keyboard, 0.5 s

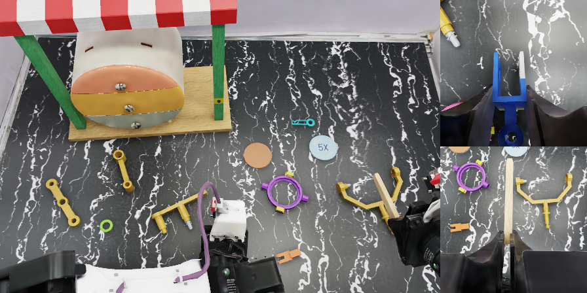R 292 618 172, -15 57 81, 98 0 18, 8. L 6 807 163, -1 72 70, 100 4 -3, 33. Camera 853, 0 90 44, 100 0 0

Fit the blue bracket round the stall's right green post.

R> x8 L> d2 r13 x33
